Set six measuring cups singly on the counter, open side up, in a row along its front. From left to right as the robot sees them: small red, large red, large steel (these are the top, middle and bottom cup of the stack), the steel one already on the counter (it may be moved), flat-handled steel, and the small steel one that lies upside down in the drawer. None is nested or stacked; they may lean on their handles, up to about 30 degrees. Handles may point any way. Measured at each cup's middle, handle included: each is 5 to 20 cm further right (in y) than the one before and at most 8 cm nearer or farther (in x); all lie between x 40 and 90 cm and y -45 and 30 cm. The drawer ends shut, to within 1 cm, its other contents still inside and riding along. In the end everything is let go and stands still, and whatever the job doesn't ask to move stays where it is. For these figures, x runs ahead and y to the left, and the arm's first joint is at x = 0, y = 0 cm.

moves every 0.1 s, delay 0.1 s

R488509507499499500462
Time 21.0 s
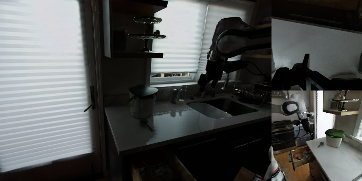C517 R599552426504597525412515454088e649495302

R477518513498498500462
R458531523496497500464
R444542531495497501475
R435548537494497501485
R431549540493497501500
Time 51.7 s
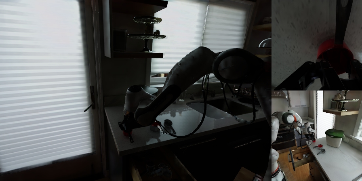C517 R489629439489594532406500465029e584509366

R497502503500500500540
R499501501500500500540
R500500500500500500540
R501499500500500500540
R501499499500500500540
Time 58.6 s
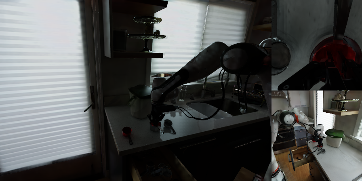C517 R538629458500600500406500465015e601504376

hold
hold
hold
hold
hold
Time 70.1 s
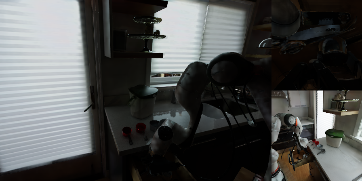C517 R526668412491592538402498483048e583512369

R506475497502520496490
R510461495502511496490
R521443490502504496490
R529430483501502497490
R538417478501501497490
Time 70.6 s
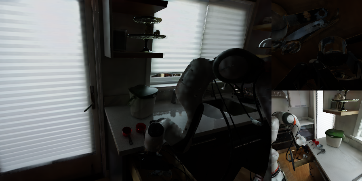C517 R524661411500592540400498504048e586507365

R545410477501501497490
R552407488501502496490
R558408499501503495490
R563415516501504495490
R565423527500505496490
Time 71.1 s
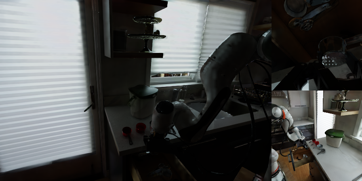C517 R532631409500591540400497507048e607492351

R567443541500505496490
R566461551499506496490
R568480556498506496490
R568492557497506496490
R571500552496506496490
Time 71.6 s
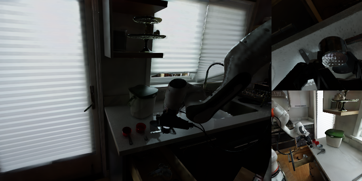C517 R552612430504590543401498515048e625487342

R571502548497505498490
R573506542497505499490
R576510536497504499490
R579513532497504499490
R581515529498504499490
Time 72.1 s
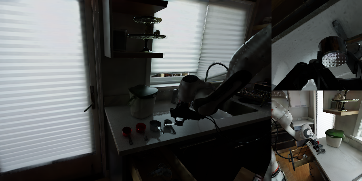C517 R579611449510591541403499525048e628487345

R581516527498503499490
R581517527498503499490
R576524524498503498490
R571531522498503498490
R555535517498502498490
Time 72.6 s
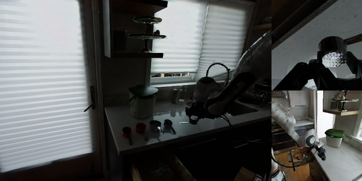C517 R608616461512591540405499532048e630488351

R541536515
R524533511
R513529508
R507520505
R505512504
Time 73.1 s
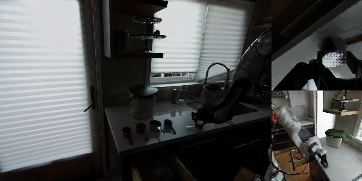C517 R620627465513591539406500533048e627491361

R505505503
R505502503
R505501501
R505501501
R505502500
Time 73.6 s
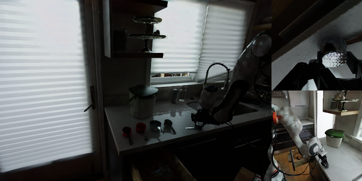C517 R620629466513591539406500533048e626492364

R504502500
R503501500
R502501500
R502501499
hold
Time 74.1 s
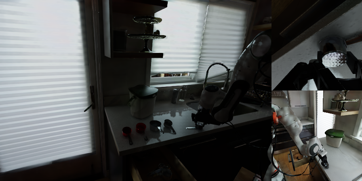C517 R621629466514591539406500533048e626492364

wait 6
R500501499500501500540
R500501499500501500540
R500501499500501500540
R500500500500501500533
R499497501499489500523
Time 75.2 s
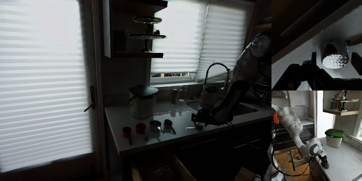C517 R621630466514591538406501533070e626492365

R498496501497481500514
R498495501498479500500
R497496499498477501500
R497496497498479502500
R497496496498478502500
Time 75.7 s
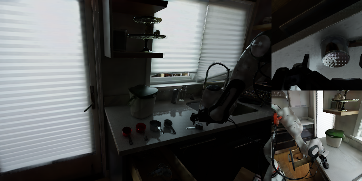C517 R622630467509593536401504515089e627492365

R497494496499479501500
R499493496500478500500
R500492496500480500500
R502492496500477500500
R503492495500480500500
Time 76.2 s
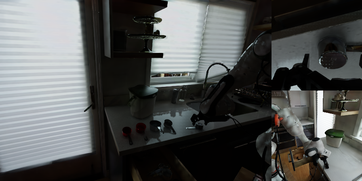C517 R620631467499594533401502490089e629492366

R503492494499474499500
R503492494498468499500
R502490497499464501500
R502488500501461503500
R502488501505464505500
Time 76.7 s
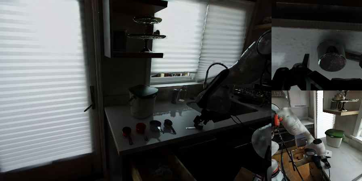C517 R620631465488595528410501456089e631492365

R501489502506472506500
R500490502508473508500
R498491502513474513500
R498491503517474519500
R500492504521478524500
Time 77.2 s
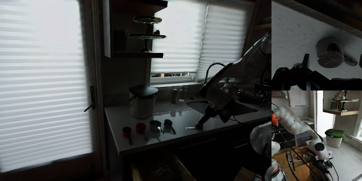C517 R619629464467591526432497427089e634492365

R502492507525481527500
R503494509527486529500
R503497511527491530500
R503500511527498530500
R503503511526504530500
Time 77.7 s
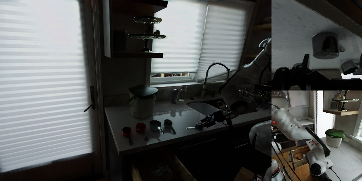C517 R618627463432564536451496413089e644495368

R504506511525509530500
R505507511524511530500
R507511511517509526500
R508512510511507517500
R507510510510507507500e450517549
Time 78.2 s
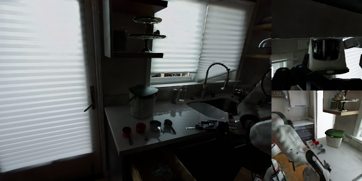C517 R618627464418523552446496416089e660505377

R506508511512507506500e366535581
R503505510510506502500e358529576
R501499512511504498500e365524564
R503496513511503494500e380520550
R505497512510502492500e401517536
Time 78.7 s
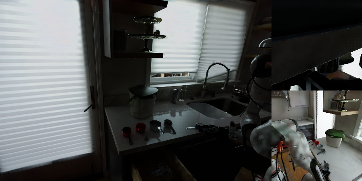C517 R618631463418510557442490419089e652513390

R506497511509502492500e425514524
R505497509507502493500
R506499505504502495500
R510500504503503497500
R512500504503504497500
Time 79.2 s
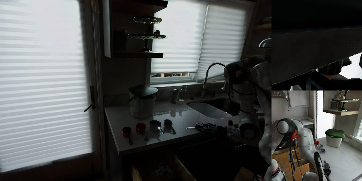C517 R617631465418510556443497418089e630516398

R510500504503504498500
R508500504503503498500
R505501503502503498500
R502501501502502498500
hold
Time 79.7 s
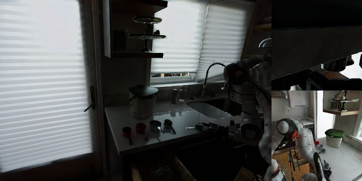C517 R620631466420510559441499419089e630517398

R498500498
R499500498
hold
hold
hold
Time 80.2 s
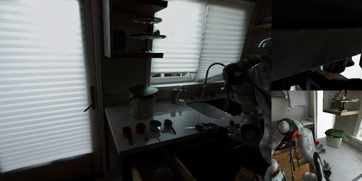C517 R619631466420511559441500420089e629517398

hold
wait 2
R500499500501500499460
R500499500501500499460
R500499500501500499460
R499499500501499499460
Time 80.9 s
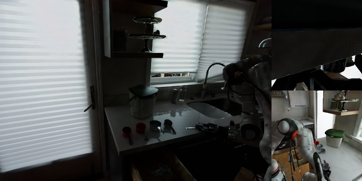C517 R619631466420511559440500420071e629517398

R499499500501499500460e488504503
R499499500500499500460e485506504
R499501500500500499460
R498504500499500500460
R499490500492501506460
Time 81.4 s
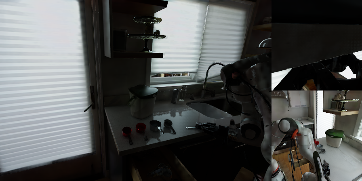C517 R619630466420511559441502420050e626517398

R502474500485502511490e494483485
R503466500471504523490e499476479
R501462500459505532490
R498465499451506539490
R499471497447506541490
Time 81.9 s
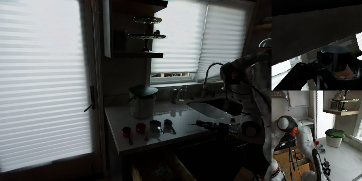C517 R619624467420510559441472424050e624514396

R500478497445505542490
R501482497444505542490
R503485498444505542490
R503487498444505542490e522483482
R503490499444505542490e522484484
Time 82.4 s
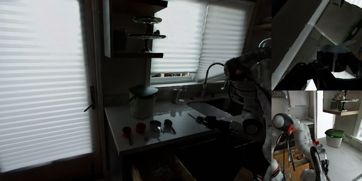C517 R619618467419507558468412466050e626510392

R503491499443505542490
R503492499443505542490
R502494499443504542490
R501497499443503542490
R502499499443503542490
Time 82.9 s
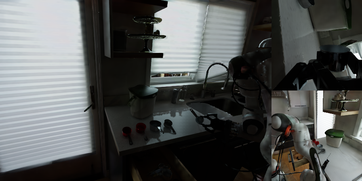C517 R619618467419505559515406530050e630509391

R503501500443503542490
R503504500443503542490
R503508500443502542490
R503513500443502543490
R503521500456501532490e518511509
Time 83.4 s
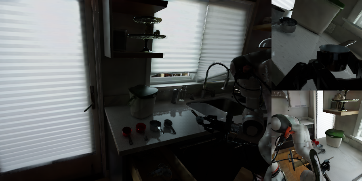C517 R619619466419503559553459574050e633510392

R504528501469500522490e517517514
R504529503480500513490
R505529505486499509490
R504520506489499507490
R504511508491499506490
